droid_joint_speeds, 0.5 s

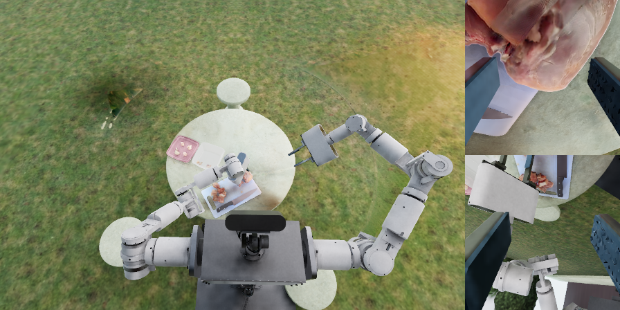R joints 23 59 -17 -73 -30 -72 -87, 435 -216 344, -13 68 -72, -88 -42 -24, 51. L joints -130 -110 150 -67 -24 85 -130, 481 5 61, 16 -26 -95, 89 -39 25, 59. Camera -121 42 1355, 50 3 -87, 2 -100 -2

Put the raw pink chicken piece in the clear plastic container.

[0.00, 0.00, 0.00, 0.00, 0.00, 0.00, 0.00, 0.47, -0.09, -0.06, -0.05, 0.17, -0.10, -0.02, -0.03, 0.00]
